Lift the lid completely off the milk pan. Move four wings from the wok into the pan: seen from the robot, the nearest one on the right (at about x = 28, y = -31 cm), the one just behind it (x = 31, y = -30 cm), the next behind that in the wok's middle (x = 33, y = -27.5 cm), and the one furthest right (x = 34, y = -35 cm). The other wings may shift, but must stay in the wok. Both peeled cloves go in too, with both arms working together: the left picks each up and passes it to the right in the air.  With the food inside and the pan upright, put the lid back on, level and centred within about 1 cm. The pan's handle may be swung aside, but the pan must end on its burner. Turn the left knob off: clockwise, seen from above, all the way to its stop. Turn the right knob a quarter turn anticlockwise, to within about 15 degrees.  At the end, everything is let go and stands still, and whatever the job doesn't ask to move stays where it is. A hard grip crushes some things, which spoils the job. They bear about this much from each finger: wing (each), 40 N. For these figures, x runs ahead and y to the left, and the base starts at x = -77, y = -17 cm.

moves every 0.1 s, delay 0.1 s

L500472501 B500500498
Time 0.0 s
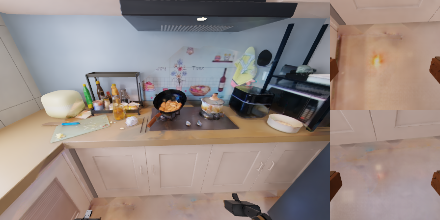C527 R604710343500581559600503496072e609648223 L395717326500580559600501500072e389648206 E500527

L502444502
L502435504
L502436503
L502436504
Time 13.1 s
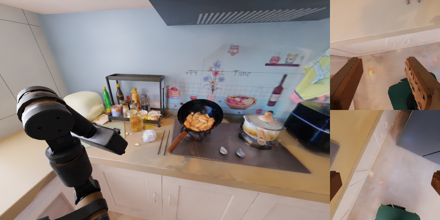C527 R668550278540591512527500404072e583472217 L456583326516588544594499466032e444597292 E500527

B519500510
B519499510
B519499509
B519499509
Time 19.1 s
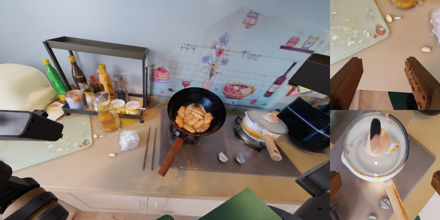C540 R638547337533591526561500421072e584469249 L424580301499588547600499504032e426594265 E476542

R508515511498501505490
R516530522496501510490
R518535524495501511487
R517535524494501511490
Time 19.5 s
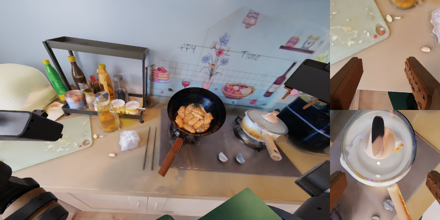C540 R643557344522595521560504420057e596468261 L424580301498588547600499504032e426594265 E476542

R518535524494501512486
R518535524495501512489
R510520513497501506500
R503506502
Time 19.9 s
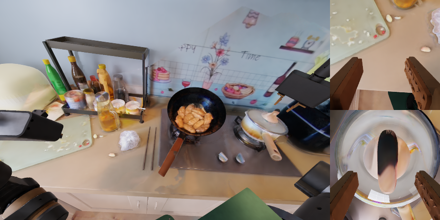C540 R650569352509598515558507419045e611470275 L424580301498588547600499504032e426594265 E476542

R500500501
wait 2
R500512501
R501524503
R500522501500500501494
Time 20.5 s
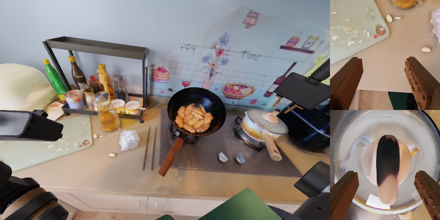C540 R650574353509598515558507419044e613471278 L424580301498588547600499504032e426594265 E476542

R500517500500500501494
R500509500500500500487
R499503500500500500487
R499501500500500500487
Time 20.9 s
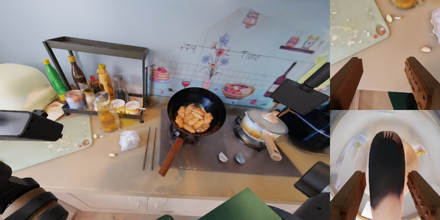C540 R650579353509598515558507419031e615472280 L424580301498588547600499504032e426594265 E476542

R500500500500500500487
R500500501500500500487
R500501501500500500489
R500501500500500500494
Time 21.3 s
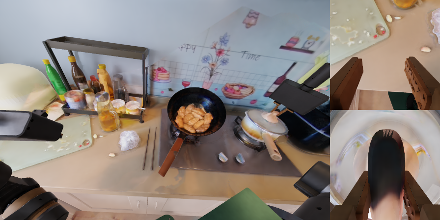C540 R650579353509598515558507419020e615472280 L424580301498588547600499504032e426594265 E476542

R500500500500500500494
R500500500500500500494
R500500500500500500504
R500494500
R500487500
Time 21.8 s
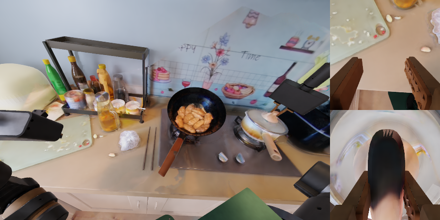C540 R650578353508599515558507419020e614472279 L424580301498588547600499504032e426594265 E476542

R500478500
R501471500
R516478487
R530488474
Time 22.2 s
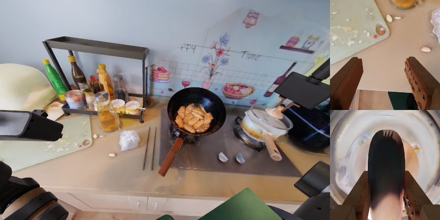C540 R652568352509598515559507419020e614471275 L424580301498588547600499505032e426594265 E476542

R535495467
R537500464
R538501463
R538502464
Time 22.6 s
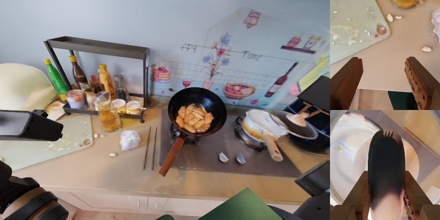C540 R666567337509599515558507419020e621471265 L424580301499588547600499504032e426594265 E476542

R538502464
R538502463
R538502464
R538503464
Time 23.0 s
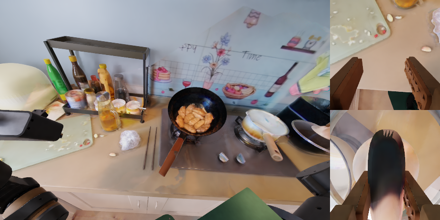C540 R683568321509599515558507419020e630474254 L424580301499588547600499504032e426594265 E476542

R536513466
R534522468
R528533473
R523542478
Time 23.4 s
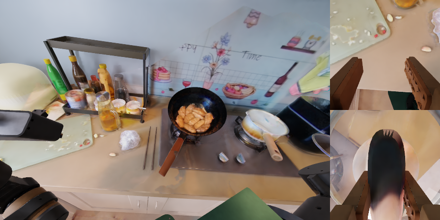C540 R699575306509598515558507419020e639479245 L424580301499588547600499504032e426594265 E476542

R520545479
R519545480
R516544484
R513542487
